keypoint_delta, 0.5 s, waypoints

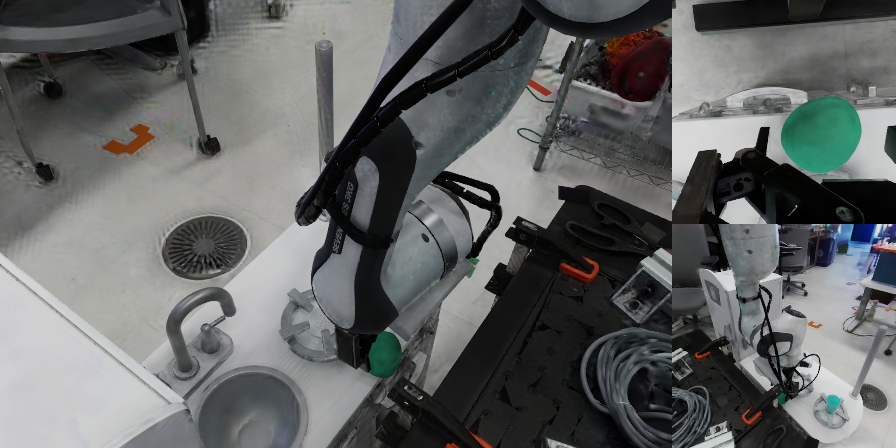R 69 758 453, 15 98 -11, -64 1 -77, 87. Camera 813, 0 74 67, 100 0 0

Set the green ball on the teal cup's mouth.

R499531503471502469521500530
